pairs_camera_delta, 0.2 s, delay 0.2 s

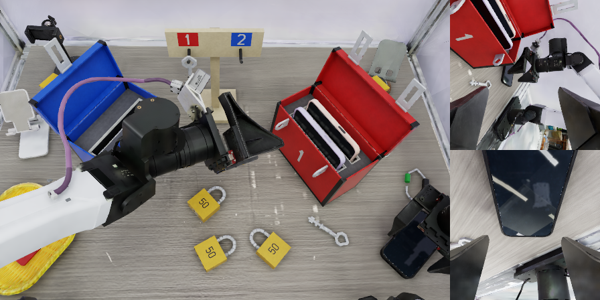R 378 194 665, -3 49 87, 66 66 -35, 86. L 59 -5 559, 86 -28 42, 36 -24 -90, 87. Camera 720, 2 -48 -88

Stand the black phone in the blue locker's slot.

R: position x=+2 y=+7 z=+9 rotation rx=+0.7 ry=+0.6 rz=+0.8 grip=+1 | L: position x=+0 y=+0 z=+0 grip=+1
